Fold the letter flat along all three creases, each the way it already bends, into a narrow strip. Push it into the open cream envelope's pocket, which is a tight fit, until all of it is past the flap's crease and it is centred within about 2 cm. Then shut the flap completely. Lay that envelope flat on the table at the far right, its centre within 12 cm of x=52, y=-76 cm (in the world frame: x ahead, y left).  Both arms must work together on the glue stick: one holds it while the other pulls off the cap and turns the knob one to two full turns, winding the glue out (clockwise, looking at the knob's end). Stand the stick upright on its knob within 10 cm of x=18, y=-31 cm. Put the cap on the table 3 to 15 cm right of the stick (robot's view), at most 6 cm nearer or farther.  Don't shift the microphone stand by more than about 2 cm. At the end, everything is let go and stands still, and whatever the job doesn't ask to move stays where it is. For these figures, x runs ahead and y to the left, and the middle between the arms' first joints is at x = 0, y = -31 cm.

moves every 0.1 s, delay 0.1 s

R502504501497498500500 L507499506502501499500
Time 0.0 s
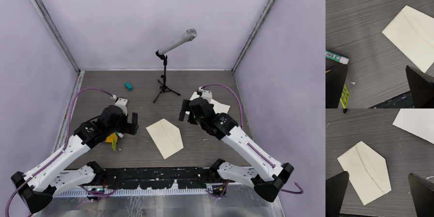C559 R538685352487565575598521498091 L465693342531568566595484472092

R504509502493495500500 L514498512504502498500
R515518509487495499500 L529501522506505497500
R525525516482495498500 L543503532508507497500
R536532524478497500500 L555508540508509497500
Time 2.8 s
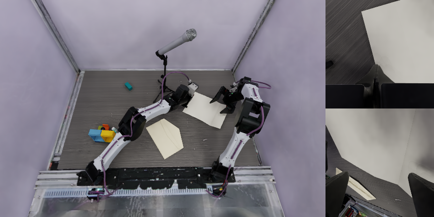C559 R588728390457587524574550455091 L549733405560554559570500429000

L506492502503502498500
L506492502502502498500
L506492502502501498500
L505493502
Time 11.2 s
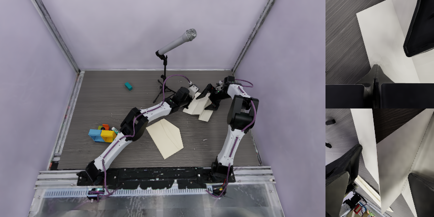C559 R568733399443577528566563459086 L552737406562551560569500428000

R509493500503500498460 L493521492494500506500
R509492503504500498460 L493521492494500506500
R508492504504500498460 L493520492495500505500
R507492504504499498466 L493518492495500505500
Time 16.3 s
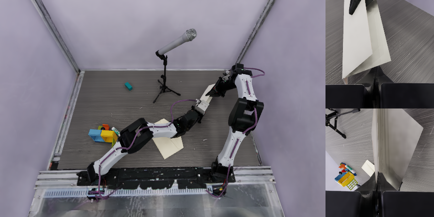C559 R571710400447580528569560460001 L566719380565516575576500435000

L500504500
L500503500
L498502498500500499500
L496501496
L489501491501500498500
L483502487
L474502488501502498500
L471489492502502496500
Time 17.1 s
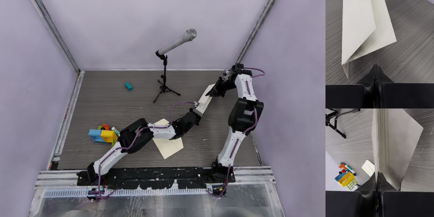C559 R571710400446580528569561460001 L562726378564520574576502435000

L468478504503502493500
L468474514504502493500
L471478526503502494500
L475485531503501496500
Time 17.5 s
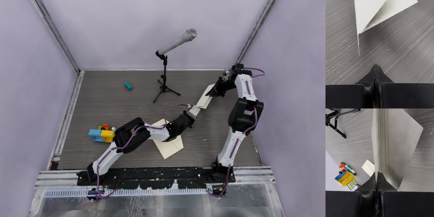C559 R571710400446579528569561460001 L553728377564521574575502434000

L489488531502502497500
L501489527502503497500
L511489522503503497500
L515495519502503498500
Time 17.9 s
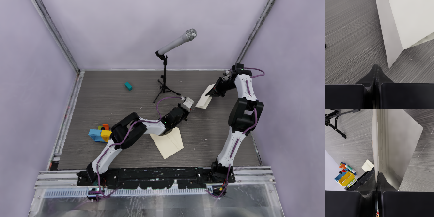C559 R571710400446579528569561460001 L548723388563517576577500436000

L513513508
L512524500498501504500
L515527492498501505500
L521523487498501505500
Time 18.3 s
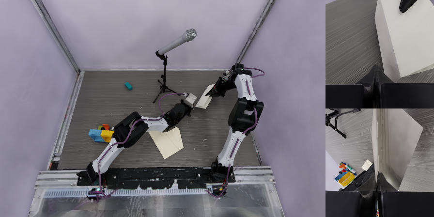C559 R571710400446579528569561460001 L553721392564514576577499436000

L525516482498501504500
L527512479498501504500
L525506481499501503500
L529499478499503501500
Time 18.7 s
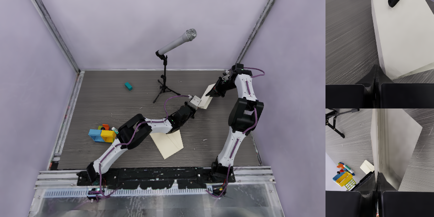C559 R572710400447580528570560461001 L557724390561517578579501438000

R497498500 L531494475500506499500
R495498499499502502500 L533490473500507498500
R494497500499501503500 L532489473501509496500
R493497500499501503500 L532487473501510495500
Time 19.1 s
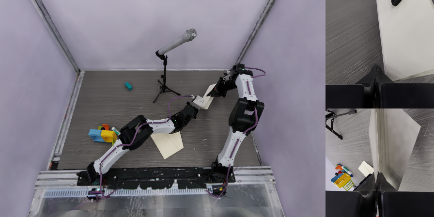C559 R573711400449581529571559461001 L559725390556520580582504442000

R492496500499501504500 L531487473502511494500
R491496500499501504500 L531486473502512494500
R491496500499501504500 L531486473502512493500
R491496500499501504500 L531487473502512493500
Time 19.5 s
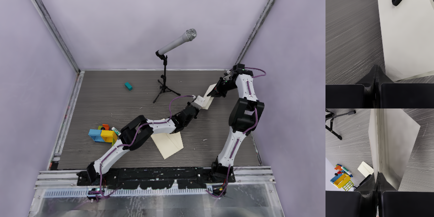C559 R573711400449581529571559461001 L559725390555521581582505443000

R491497500499501504500 L531487473502512493500
R491496500499501504500 L531486473502512493500
R491496500499501504500 L531486473502512493500
R491496500499501504500 L531487473502512493500
R491496500499501504500 L529486474502512492500
R491496500499501504500 L526485476503513492500
R491497500499501504500 L518488480503513491500
R491496500499501504500 L510490484503513491500
R491496500499501504500 L500495489503513492500
R491496500499501504500 L490500494501512494500
R492497500499501503500 L486500497501509496500
